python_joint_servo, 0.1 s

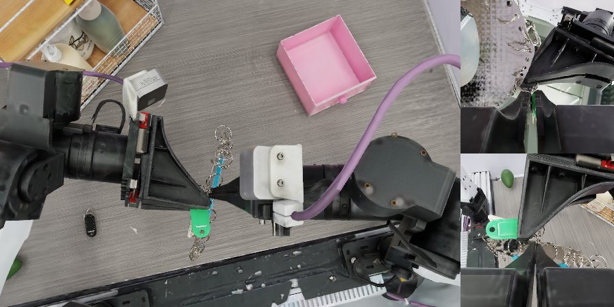R joints 51 63 65 -17 -24 -8, 172 14 347, 23 95 -22, 97 -23 3, 3. L joints -25 87 88 -65 71 -39, 173 39 352, -28 -92 -29, 10 -33 94, 4. Camera 141 5 764, 18 -4 -98, -22 -98 0
right.servo_j([0.895, 1.095, 1.137, -0.292, -0.425, -0.137])
right.gripper.move(0.003)
left.servo_j([-0.442, 1.511, 1.529, -1.126, 1.244, -0.676])
left.gripper.move(0.004)

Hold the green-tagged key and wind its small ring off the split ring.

right.servo_j([0.849, 1.023, 0.897, 0.112, -0.530, -0.074])
right.gripper.move(0.000)
left.servo_j([-0.443, 1.484, 1.521, -1.089, 1.250, -0.659])
left.gripper.move(0.000)
